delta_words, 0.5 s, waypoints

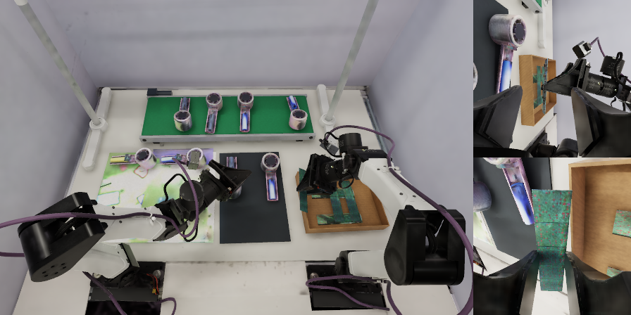R 222 766 355, -49 83 25, 85 52 -6, 27. L 26 701 360, 63 16 76, 28 -96 -2, 56. Camera 851, 1 86 52, 100 -2 0

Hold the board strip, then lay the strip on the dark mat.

R left 61 up 46 away 17 tipaway 5 cw 5 tipleft 29 close 27 L right 9 up 17 near 9 tipnear 2 ccw 1 tipright 15 open 1
